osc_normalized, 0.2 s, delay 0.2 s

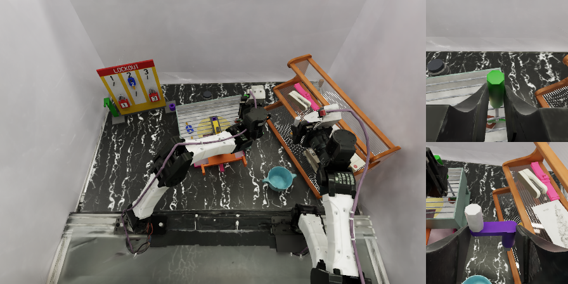R 269 -286 303, 97 18 -16, 18 -98 -1, 57. L 438 -111 237, 100 8 -2, 8 -100 -3, 18. Camera -192 2 962, 51 2 -86, 1 -100 -2

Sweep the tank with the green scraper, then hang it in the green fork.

[0.000, 0.000, 0.000, 0.000, 0.000, 0.000, 0.65, -0.010, 0.004, -0.002, 0.012, 0.003, -0.221, 1.00]
